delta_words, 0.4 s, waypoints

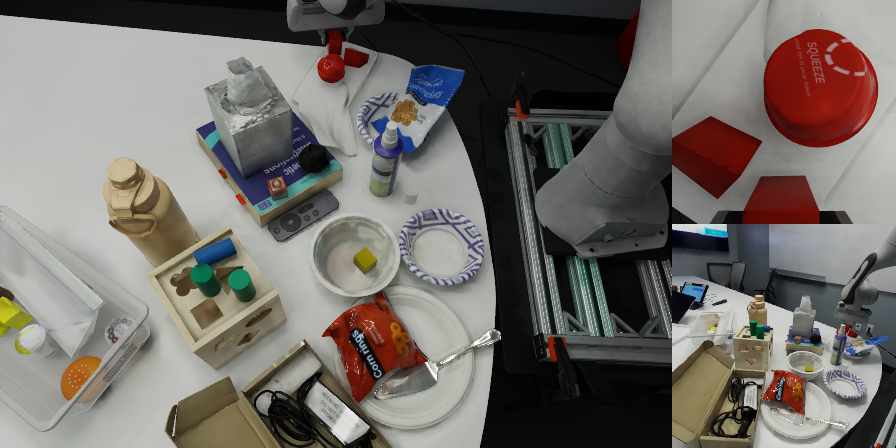R 3 712 818, -4 100 -1, -98 -4 -19, 27. Camera 777, 1 89 45, 100 -1 0

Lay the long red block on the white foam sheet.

R left 1 up 4 away 9 tipaway 1 ccw 1 tipright 1 close 6
